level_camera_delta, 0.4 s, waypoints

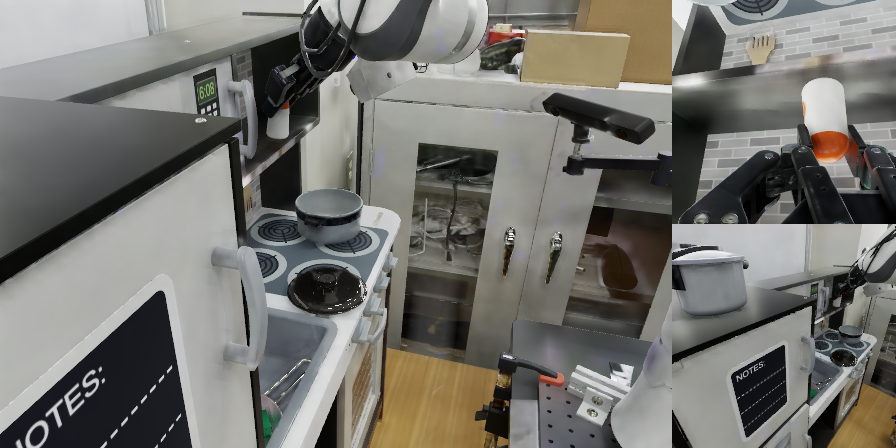R -85 198 763, -58 73 37, -52 2 -85, 29. Camera 464, 0 46 89, 100 0 0

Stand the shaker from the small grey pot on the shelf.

R472516519499502501471
